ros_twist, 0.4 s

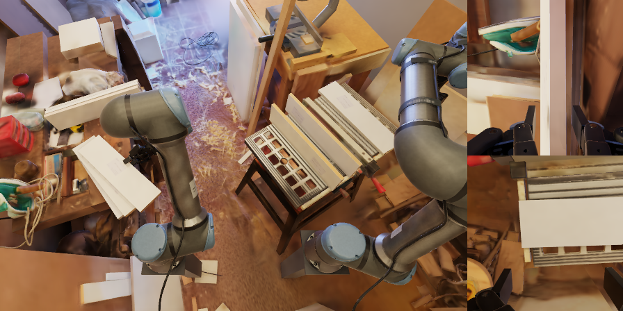R 495 -640 278, -1 0 -100, 87 50 0, 87. L 370 509 40, -56 82 -10, 8 -6 -99, 37. Camera -151 26 1063, 48 1 -88, 0 -100 -1

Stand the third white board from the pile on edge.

right_twist: {linear: {x: 0.000, y: 0.000, z: 0.000}, angular: {x: 0.00, y: 0.00, z: 0.00}}
right_gripper: {position: 0.087}
left_twist: {linear: {x: -0.004, y: 0.003, z: -0.002}, angular: {x: 0.00, y: 0.00, z: 0.00}}
left_gripper: {position: 0.000}
